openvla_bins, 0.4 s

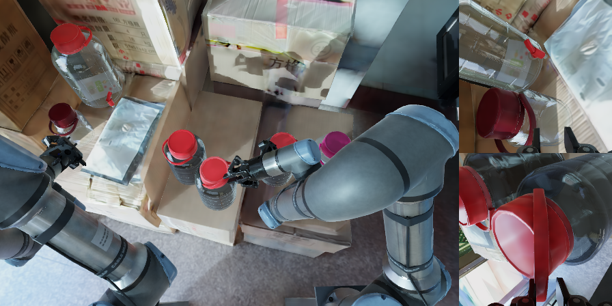R -2 86 1025, -74 30 60, 59 72 37, 23. L -562 -36 1054, -9 -44 89, 55 72 41, 28. Camera 1832, -2 -43 -90

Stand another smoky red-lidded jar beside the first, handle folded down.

135 140 141 125 130 127 67 128 128 128 128 128 128 82
